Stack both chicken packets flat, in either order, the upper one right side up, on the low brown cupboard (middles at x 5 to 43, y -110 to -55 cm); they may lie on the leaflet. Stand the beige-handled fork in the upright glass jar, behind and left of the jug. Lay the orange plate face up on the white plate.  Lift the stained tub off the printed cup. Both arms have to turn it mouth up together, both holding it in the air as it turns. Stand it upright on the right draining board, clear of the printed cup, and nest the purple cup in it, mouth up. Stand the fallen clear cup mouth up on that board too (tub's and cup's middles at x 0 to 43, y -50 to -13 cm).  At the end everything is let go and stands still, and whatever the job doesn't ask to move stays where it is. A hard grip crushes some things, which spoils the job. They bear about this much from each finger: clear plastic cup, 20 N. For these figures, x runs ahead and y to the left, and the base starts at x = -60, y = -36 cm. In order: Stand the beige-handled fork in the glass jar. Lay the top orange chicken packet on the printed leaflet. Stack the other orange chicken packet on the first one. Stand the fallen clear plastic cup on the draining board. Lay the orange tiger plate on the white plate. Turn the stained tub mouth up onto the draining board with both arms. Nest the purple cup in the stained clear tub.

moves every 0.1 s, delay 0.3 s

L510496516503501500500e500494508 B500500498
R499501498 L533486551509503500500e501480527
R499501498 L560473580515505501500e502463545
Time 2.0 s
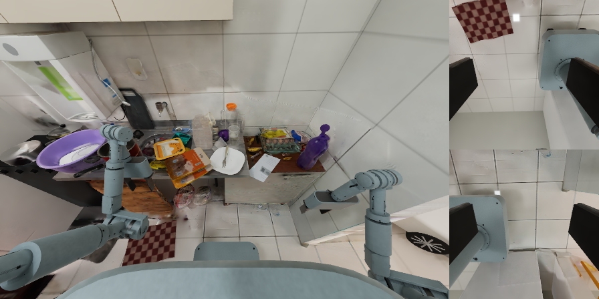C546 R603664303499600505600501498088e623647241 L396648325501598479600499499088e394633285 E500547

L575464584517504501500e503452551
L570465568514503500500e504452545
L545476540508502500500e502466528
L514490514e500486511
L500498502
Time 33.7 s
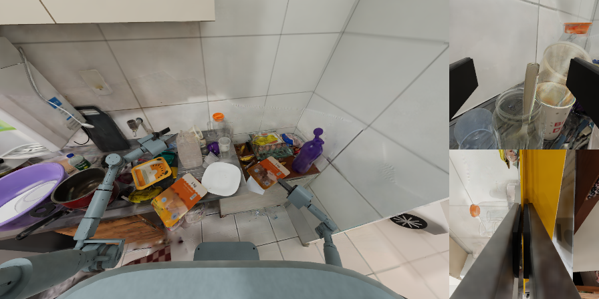C546 R585682355441500581501600500002e590652221 L420622405562501579579500438087e375643258 E500547

R500507501
R501507500
R501507500
R500503500500500500529
R500500500500500500529
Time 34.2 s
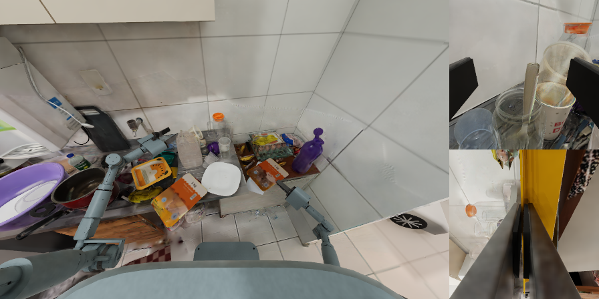C546 R585687355441500581500600500002e590652223 L420622405562501579579500438087e375643258 E500547

R500500500499500500514
hold
hold
hold
R503501495
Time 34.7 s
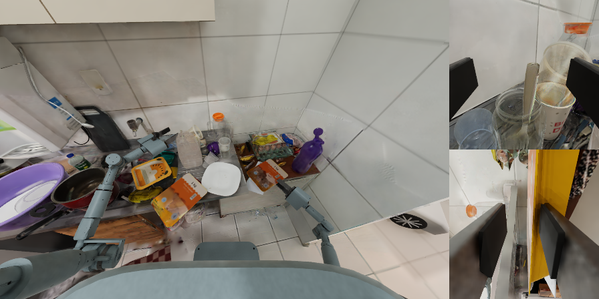C546 R585687355441500581500600500030e591652223 L420622405562501579579500438087e375643258 E500547

R506501491
R507500491
R506500492
R505500493
R505500494
R503501496
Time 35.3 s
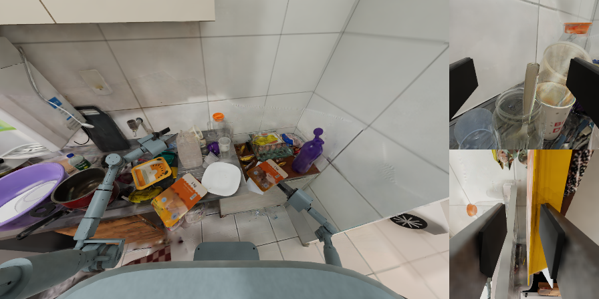C546 R587688352441500581501600500030e592652221 L420622405562501579579500438087e375643258 E500547

R503495496
R504489495
R504489494
R504489494
R504490495
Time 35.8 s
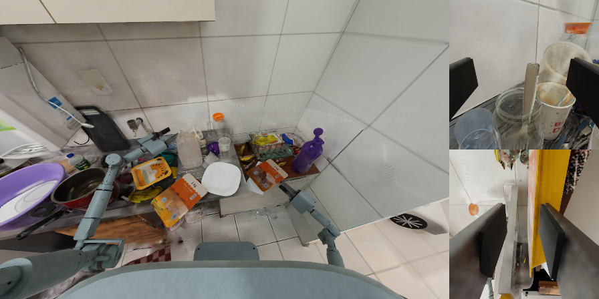C546 R589686350441500581500600500030e592652219 L420622405562501579579500438087e375643258 E500547

R502495498
hold
hold
hold
R492500496500499500500e500499495
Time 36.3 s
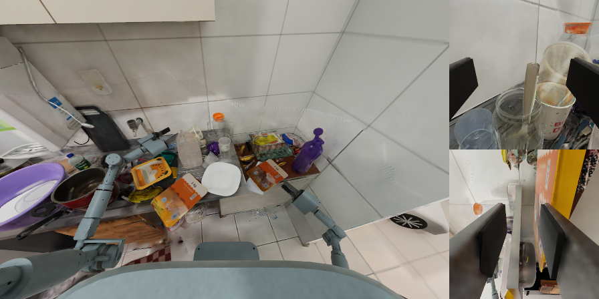C546 R591681347441500581501600500030e592652215 L420622405562501579579500438087e375643258 E500547

R470498487499496498500e499497480
R444495474498492496500e498494463
R426489463498490497500e499490453
R419484457498489500500e499487451
R427482458498491502500e499487458
R453486471499494502500e499490472
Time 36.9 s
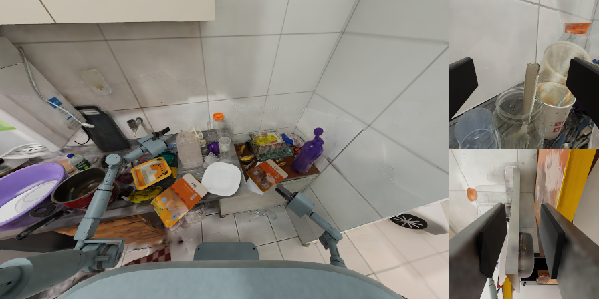C546 R574679340435504576504600499030e592650205 L420622405562501579579500438087e375643258 E500547

R482494487e500496490
R497500498
hold
hold
hold
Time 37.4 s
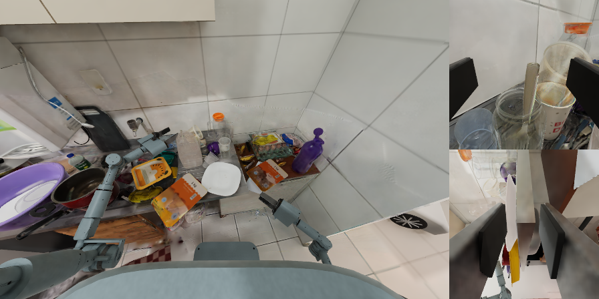C546 R549673326426504568502600497030e592646190 L420622405562501579579500438087e375643258 E500547

R488501496e495498496
R456504485499498499500e484494487
R419503470498496499500e472487477
R393493459498495500500e462481471
R381478453500494501500e457476469
R385462454502495501500e458472470
R401452460502497501500e462472474
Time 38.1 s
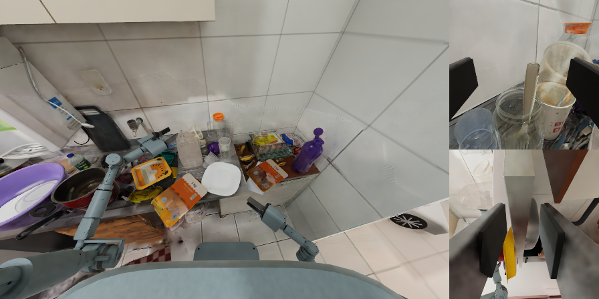C546 R531675319425506566504600496030e585643184 L420622405562501579579500438087e375643258 E500547

R426453470503498502500e470476480
R457467483e482485489
R485487494e493494496
R498498499
hold
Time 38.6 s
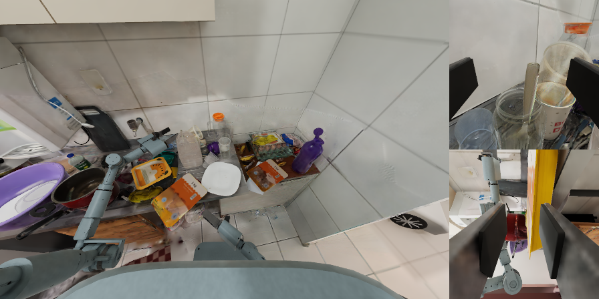C546 R474655297420503560503600499030e565629170 L420622405562501579579500438087e375643258 E500547

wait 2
R496503503
R492506507
R490506508500500501500e510515514
R491506508e514518515
R492505505
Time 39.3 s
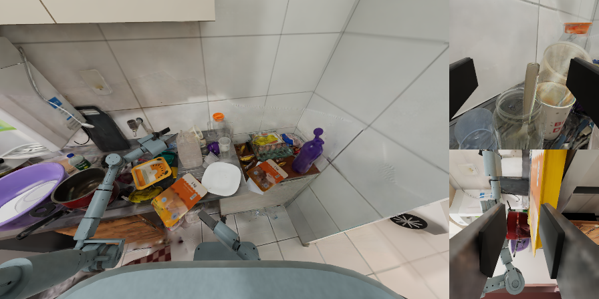C546 R471654296420503560503600499030e563628169 L420622405562501579579500438087e375643258 E500547

R493505506501500501500
R492506507e505511513
R491506508e508513515
R490506507500499501500
R493504506
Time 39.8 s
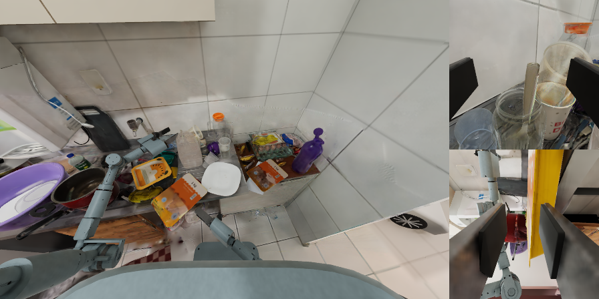C546 R467657301421501561501600499030e565634176 L420622405562501578578500438087e375643258 E500547

R492503507
R490504508e504509514
R491502507e508511514
R490501506
R490500507
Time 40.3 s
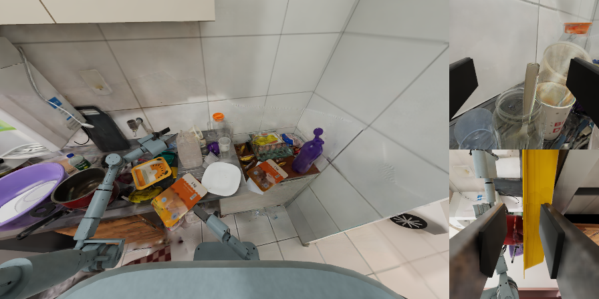C546 R462660305420501561500600499030e565638182 L420622405562501579579500438087e375643258 E500547

R494500505
R497500502501500500470e506505506
R499500500501500500470e507505504
R500501499500500500488
R500500500500500500494
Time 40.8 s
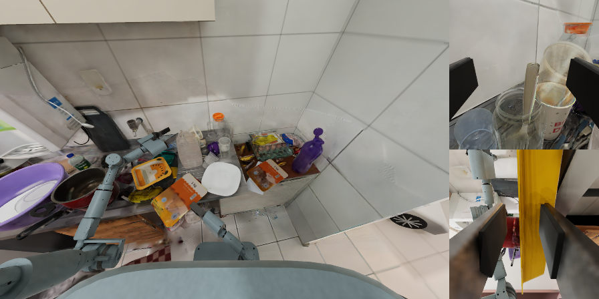C546 R458660308420500561500600499021e565640187 L420622405562501579579500438087e375643258 E500547

R500500500500500500494
R500500500500500500494
R500494500
R500488500
R500486500
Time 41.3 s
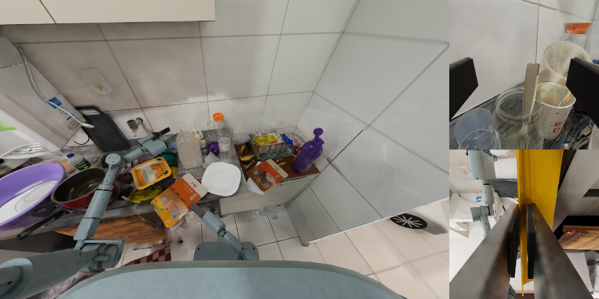C546 R458661308420500561500600499006e566641188 L420622405562501579579500438087e375643258 E500547

R500486500e514508506
R500486500e517509508
R499485499
R499485500
R499486500
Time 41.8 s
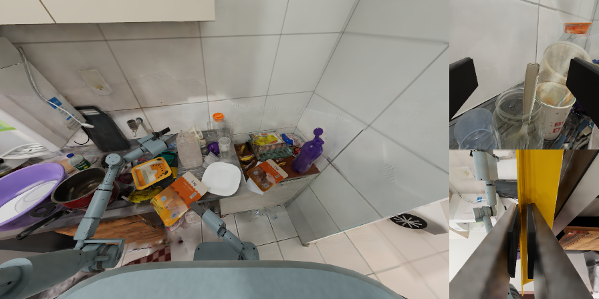C546 R459656308421502561501600499006e571643189 L420622405562501579579500438087e375643258 E500547

R500492500
R500498500e505503504
Re504502503
hold
hold
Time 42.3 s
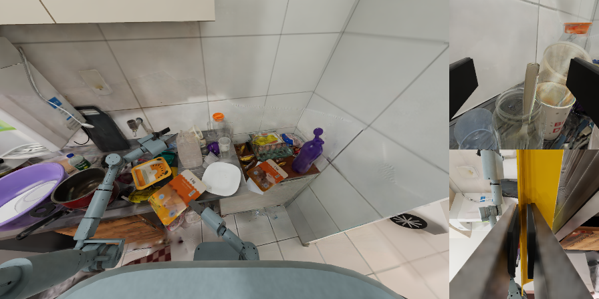C546 R458651308421501561501600499006e575646192 L420622405562501579579500438087e375643258 E500547

hold
R506498503e502500499
R522497511499501503494e507500498
R545496521499503505494e513501496
R565494527499504505494e520501494
R581490529499504506494e525501493
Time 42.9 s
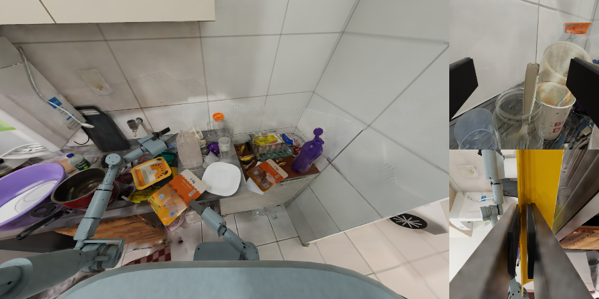C546 R460650309420500560500600499006e578646192 L420622405562501579579500438087e375643258 E500547

R593485527500504505494e530500493
R600481520501503503494e534499492
R600476511503501500494e535497493
R595475503503499497494e536496494
R585473495502498495494e537495495
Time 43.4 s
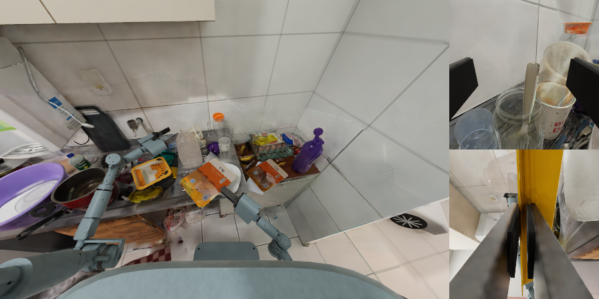C546 R501643322424492565489599499006e590646189 L420622405562501579579500438087e375643258 E500547

R574474489501497494494e535494495
R559477484501496492494e531493496
R546482485501497492494e526493496
R532487488500498494494e520494497
R518493493499499496494e512496498
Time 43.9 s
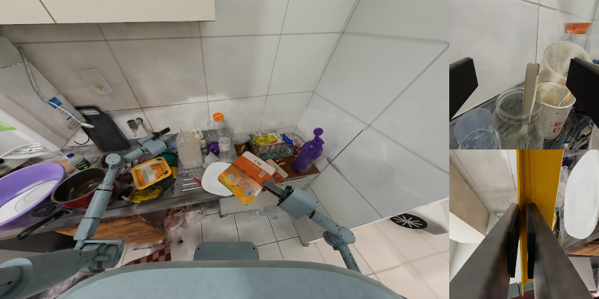C546 R546628320421495561496600502006e608644186 L420622405562501579579500438087e375643258 E500547

R506497498e504499499
hold
hold
hold
hold
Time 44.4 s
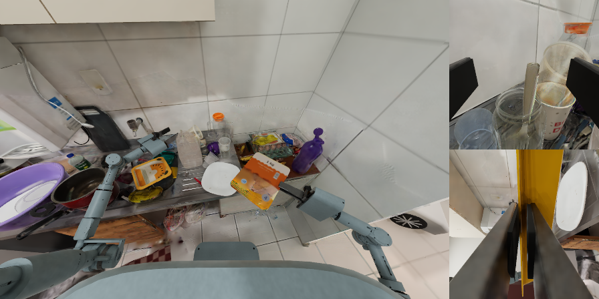C546 R557623315418502558504600502006e615642186 L420622405562501579579500438087e375643258 E500547

R505504506500501501494e497502502
R517517522501505501494e493506510
R531533540501509500494e488511519
R540546550500511500494e483514528
R543553555500512501494e481515534
R539556554500512502494e480514537
R531555547499511502494e479512536
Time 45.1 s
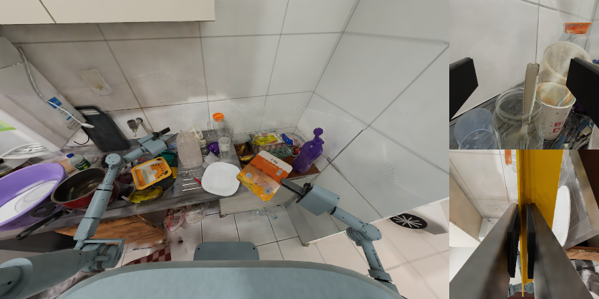C546 R567634328424501565504600502006e612645191 L420622405562501579579500438087e375643258 E500547

R522551538498509502494e481509532
R513538528499507502494e486506526
R506523516500504501494e492503515
R501508506e497501507
hold
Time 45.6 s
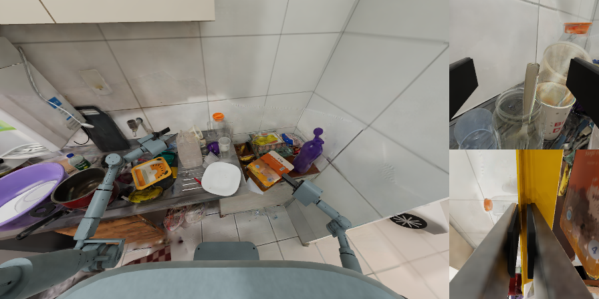C546 R584661351438501579502600500006e602651208 L420622405562501579579500438087e375643258 E500547

hold
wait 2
R500506500
R500512500
R500513500
R500513500
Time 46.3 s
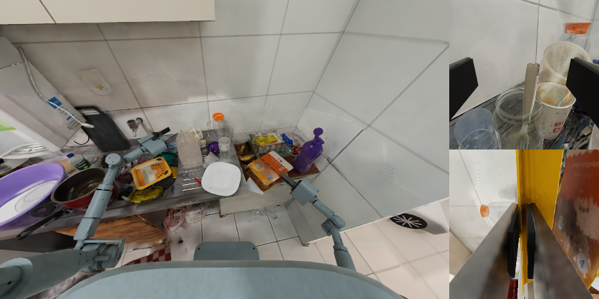C546 R585668355441501581501600500006e600652212 L420622405562501579579500438087e375643258 E500547

R500514500
R500513500
R500511500
R500511501
R500509501
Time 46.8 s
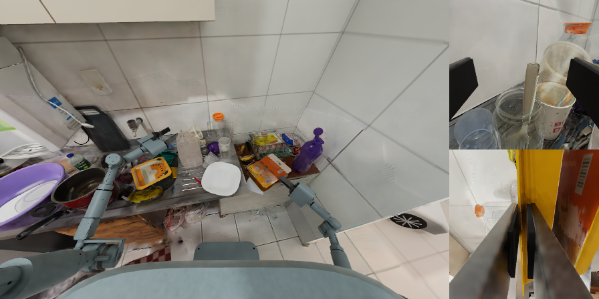C546 R585675355441501581501600500006e599652214 L420622405562501579579500438087e375643258 E500547

R500507500
R500503500500500500524
R500500500500500500524
R500501500500500500512
hold
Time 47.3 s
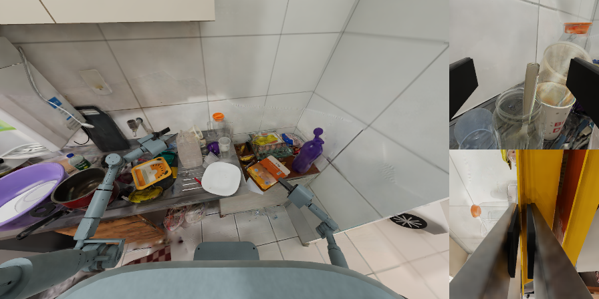C546 R585680355441501581501600500006e599652216 L420622405562501579579500438087e375643258 E500547

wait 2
R503500495
R506500491
R507501491
R507501492
R506500493
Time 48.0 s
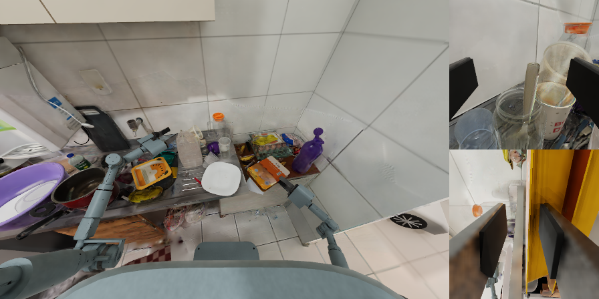C546 R586679354441500581500600501030e599652215 L420622405562501579579500438087e375643258 E500547

R505500494
R503500496
R502496496
R503490495
R504488494
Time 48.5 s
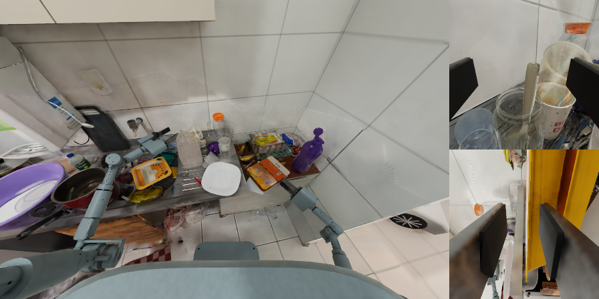C546 R589679351441500581500600501030e600652212 L420622405562501579579500438087e375643258 E500547

R504489494
R504490495
R502495497
hold
hold
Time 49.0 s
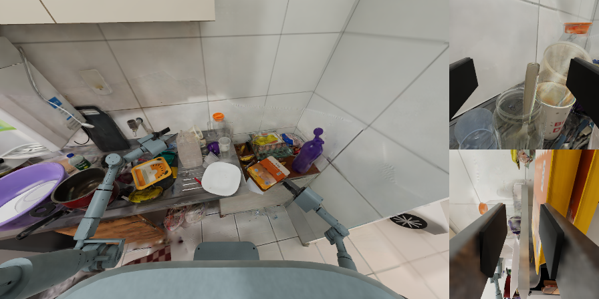C546 R590673348441499581500600501030e601651209 L420622405562501579579500438087e375642258 E500547

hold
L507484501501502500500e503498507
L525445504504507501500e508490529
L541403504507512503500e513479552
L546380498507513505500e517468565
L539380491507510506500e518461565
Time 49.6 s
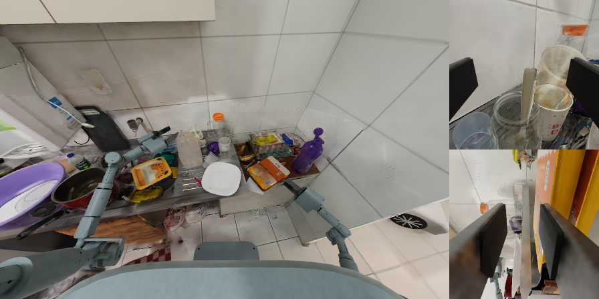C546 R591673347441500581500600501030e601651208 L423617405564501576576501436087e376640262 E500547

L527399487506507506500e516462554
L515437490503503504500e511473534
L505474496e504489513
L501495499
hold
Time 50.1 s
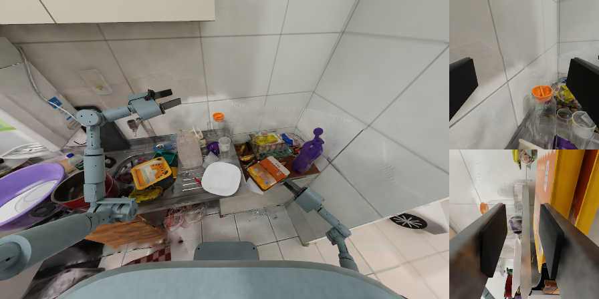C546 R591673347441500581500600501030e601651208 L441563402577501564563514424087e383626290 E500547

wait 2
L507508502498501502500e502498503
L524529507491504505500e509494508
L545554511483507509500e518489516
L561574507476509515500e526483521
L568588497471511520500e532478525
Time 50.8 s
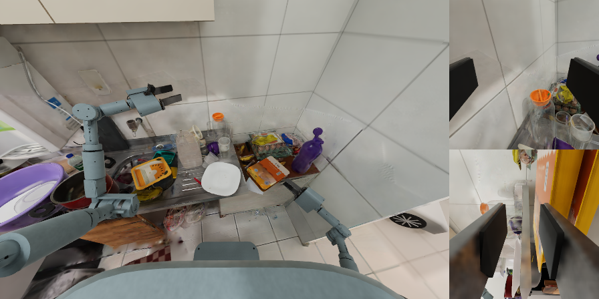C546 R591673347441500581500600501030e601651208 L443561402577503563562515423087e385623293 E500547

L565595485470511525500e538473526
L553593473471509531500e540470525
L535582465473506535500e541466523
L514566462477503537500e540466519
L497547466482501535500e537467515
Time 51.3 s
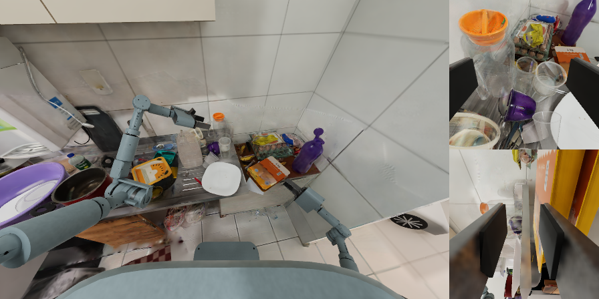C546 R591673347441500581500600501030e601651208 L476610400573561531547489412087e401612305 E500547

L487528474487499531500e531471511
L485513482492499524500e523477507
L490504490497499515500e513487504
L496501497499499505500e505496501
hold
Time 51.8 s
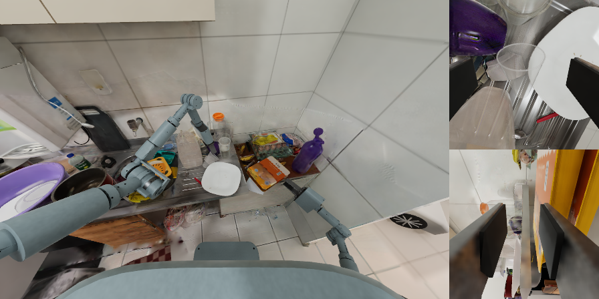C546 R591673347441500581500600501030e601651208 L477639382520598499553488416087e419596314 E500547

hold
hold
hold
L501506500
L501512499
